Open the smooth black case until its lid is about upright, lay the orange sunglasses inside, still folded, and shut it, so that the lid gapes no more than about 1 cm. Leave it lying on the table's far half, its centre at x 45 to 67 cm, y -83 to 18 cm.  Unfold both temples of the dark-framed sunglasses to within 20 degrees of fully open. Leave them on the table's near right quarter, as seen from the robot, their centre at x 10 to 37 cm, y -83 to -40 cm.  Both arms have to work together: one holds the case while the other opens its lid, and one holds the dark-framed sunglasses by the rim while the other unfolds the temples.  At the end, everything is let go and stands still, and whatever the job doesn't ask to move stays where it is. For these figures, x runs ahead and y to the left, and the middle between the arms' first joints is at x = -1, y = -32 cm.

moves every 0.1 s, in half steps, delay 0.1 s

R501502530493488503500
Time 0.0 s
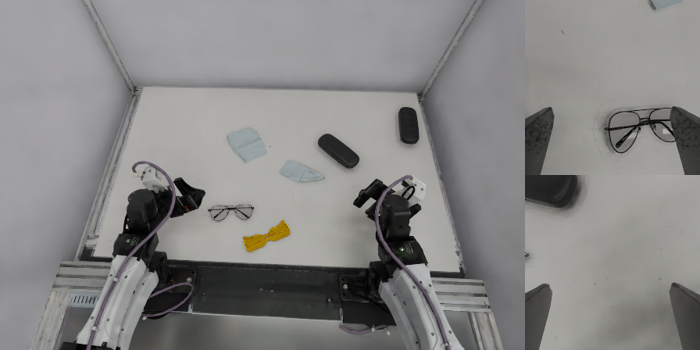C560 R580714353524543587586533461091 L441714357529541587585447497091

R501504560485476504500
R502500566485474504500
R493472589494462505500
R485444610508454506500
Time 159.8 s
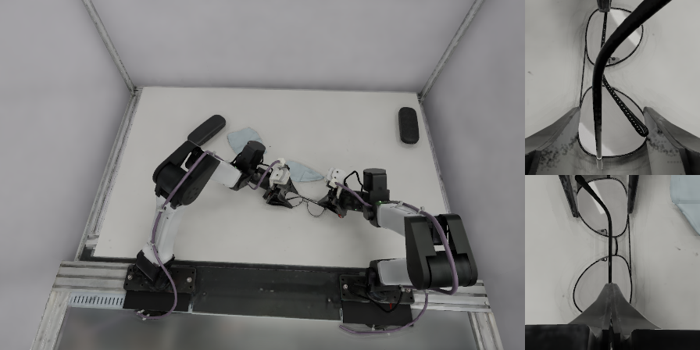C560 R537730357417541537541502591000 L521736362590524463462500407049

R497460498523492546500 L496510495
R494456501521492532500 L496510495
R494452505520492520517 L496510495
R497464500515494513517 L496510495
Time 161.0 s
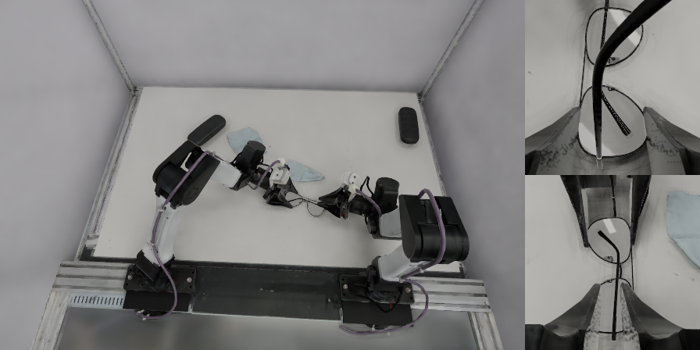C560 R537724356409518537538502592016 L521736362590524463462500407049

R499508509483500448500 L496510495
R500526497472502443500 L496510495
R505540486467504439500 L496510495
R509538484468504438500 L496510495
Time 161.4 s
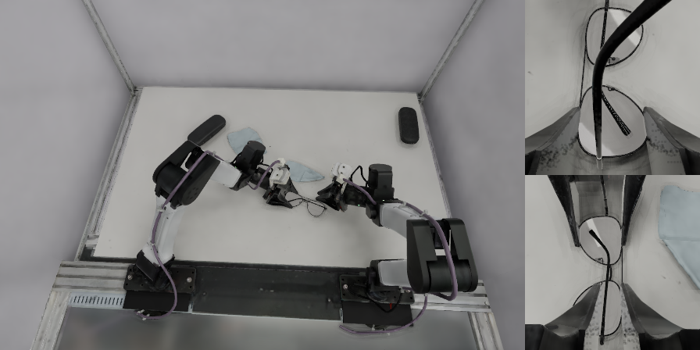C560 R535722359413536535537500593016 L521736362590524463462500407049

R514528488473504439500 L496510495
R516518492481502452500 L496510495
R517512493488502465500 L496510495
R517512493495502476483 L496510495
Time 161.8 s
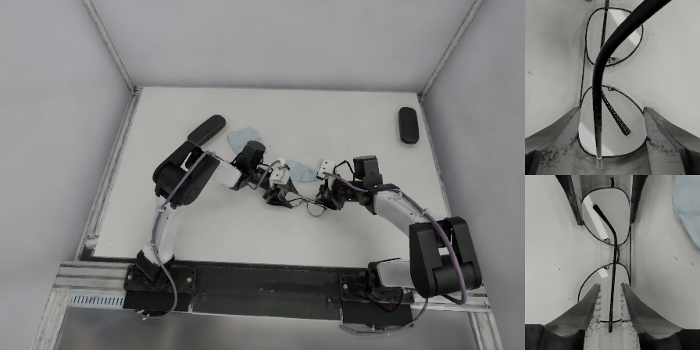C560 R534725358424557530538503592016 L521736362590524463462500407049

R512510494497500483483 L496510495
R506502499501496488490 L496510495
R503498500503496490500 L496510495
R500494503503496492500 L496510495
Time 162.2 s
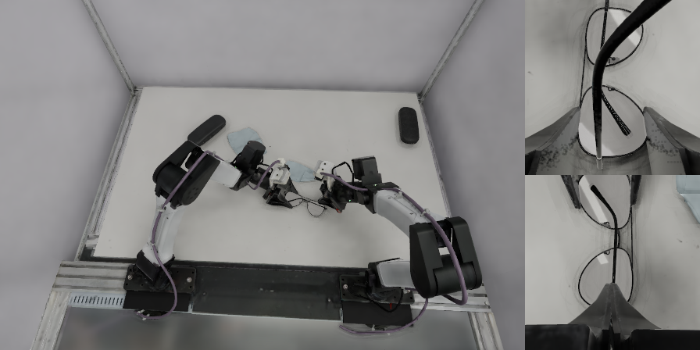C560 R536728356428563529540504592000 L521736362590524463462500407049

R499492504504498495500 L496510495
R505490504509498511500 L496510495
R508488499515500528500 L496510495
R514486495520500541500 L496510495
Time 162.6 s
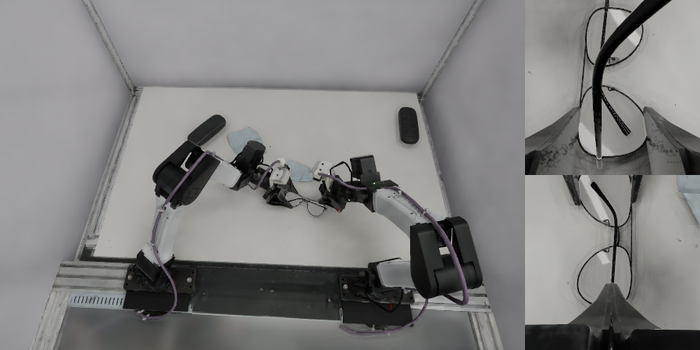C560 R536727357429564529539502592000 L521736362590524463462500407049

R513484489523498551500 L496510495
R504478491526494556500 L496510495
R499472494531492557500 L496510495
R494474495526490546500 L496510495
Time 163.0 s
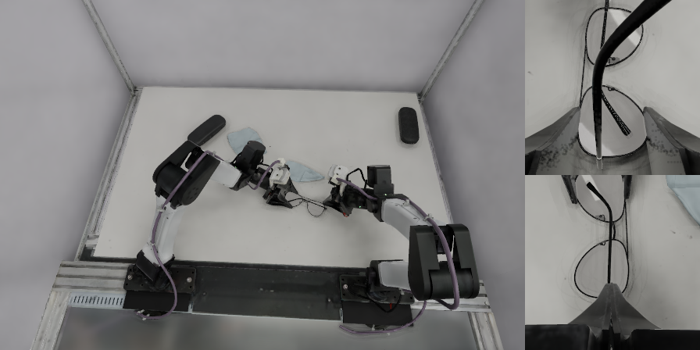C560 R540727356420548536542503591000 L521736362590524463462500407049

R496476492524490545500 L496510495
R497476490522492548500 L496510495
R501480486517494542500 L496510495
R498480486512494531500 L496510495
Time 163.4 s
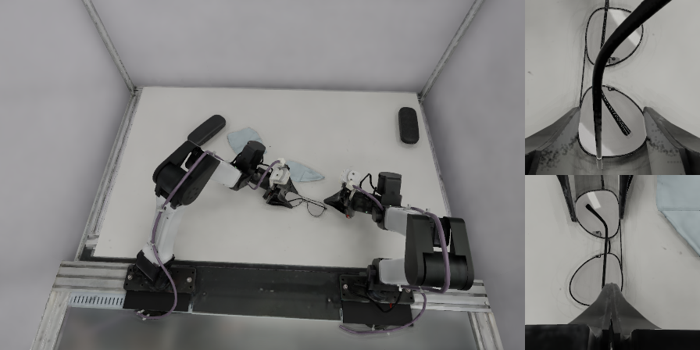C560 R541726356412529539541501591000 L521736362590524463462500407049

R493470493513492519500 L496510495
R493474493511492513500 L496510495
R496490485502494511500 L496510495
R497496483497496510500 L496510495
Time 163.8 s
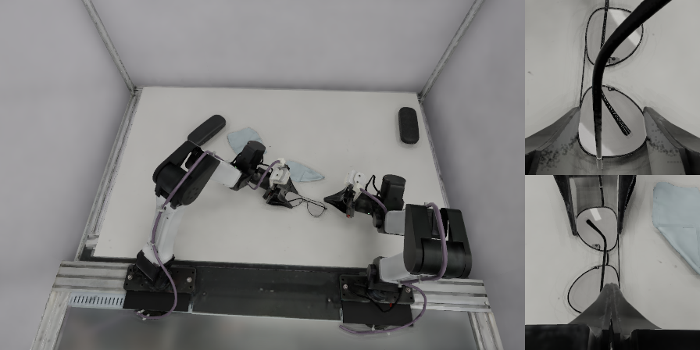C560 R541723357410519539539498592000 L521736362590524463462500407049

R499500484495498506500 L496510495
R498502486496500505500 L496510495
R499500494 L496510495
L496510495
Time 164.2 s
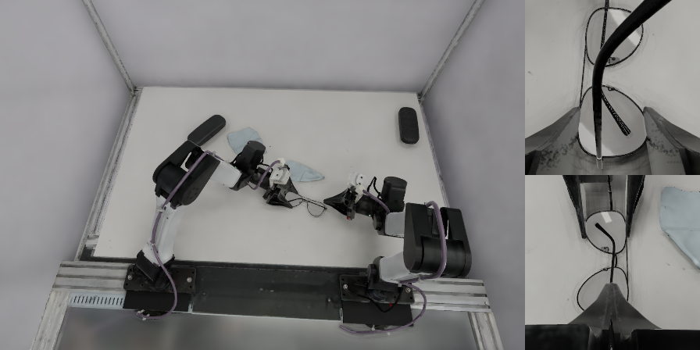C560 R541723355409516537538500593000 L521736362590524463462500407049

L496510495
L496510495
L496510495
L496510495
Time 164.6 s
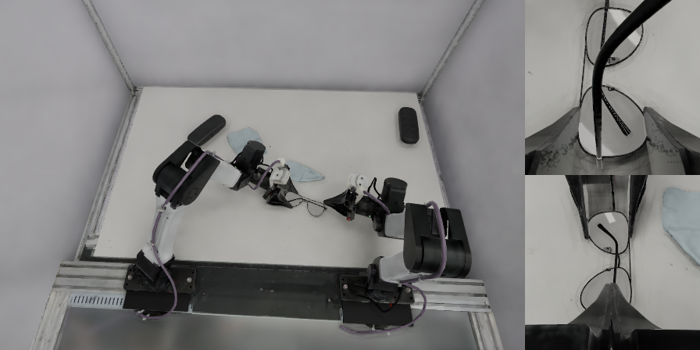C560 R541723354409516537538501592000 L521736362590524463462500407049

L496510495
L496510495
R494506505493500485514 L496510495
R486510509487502471510 L496510495
R481512513483502458517 L496510495
R478518514480502449507 L496510495
R483534507473504449511 L496510495
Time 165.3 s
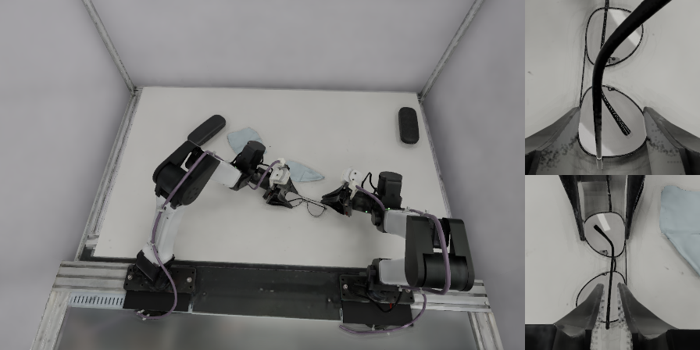C560 R539722356410523537538499593012 L521736362590524463462500407049

R490544503472506450506 L496510495
R497540500476506455500 L496510495
R499536502480506459500 L496510495
R498532503482504463500 L496510495
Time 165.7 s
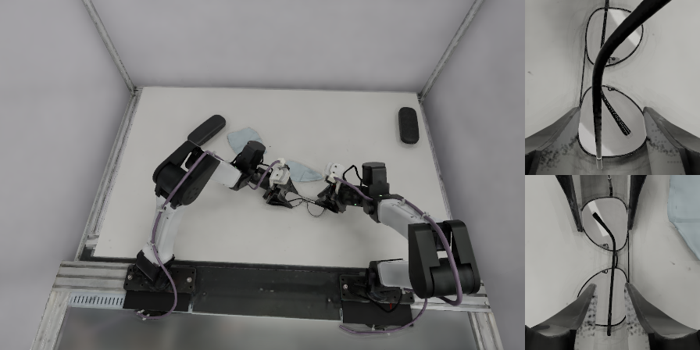C560 R535725358418546534538501592022 L521736362590524463462500407049

R496528505486502465500 L496510495
R497522508489502467500 L496510495
R500514507493502475500 L496510495
R502508504496500482500 L496510495
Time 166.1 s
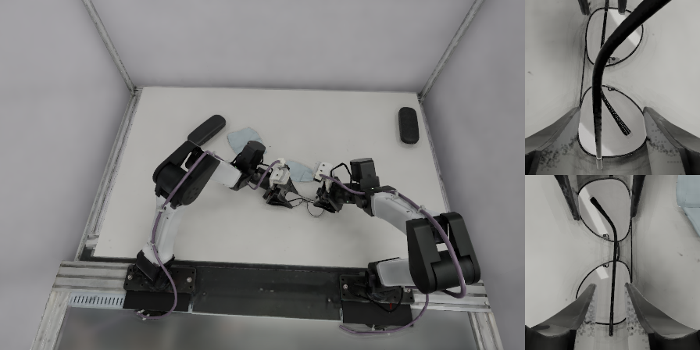C560 R534729358426560530539502592022 L521736362590524463462500407049

R502504504498500489500 L496510495
R500502503499500492500 L496510495
R498498506 L496510495
R496498505 L496510495
